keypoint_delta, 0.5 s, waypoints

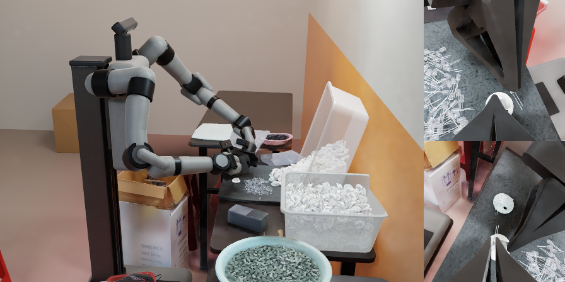R 81 776 1768, -2 59 81, 95 -25 20, 4. L 105 787 1785, -38 59 -72, -90 -5 43, 0. Camera 830, 0 34 94, 100 0 0

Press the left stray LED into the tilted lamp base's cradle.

R500506498504499501496501499 L498510500500500500500500500
